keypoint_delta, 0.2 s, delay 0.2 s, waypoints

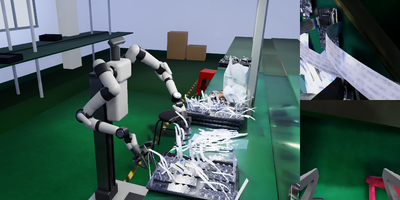R -8 898 1360, 65 65 -38, -32 -21 -92, 89. L 246 821 1633, 22 83 -52, -32 56 76, 10. Base. Camera 846, 0 34 94, 100 0 0

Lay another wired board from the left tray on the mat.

R500500500499500496501501504 L507505499501497495497504505 B500500500
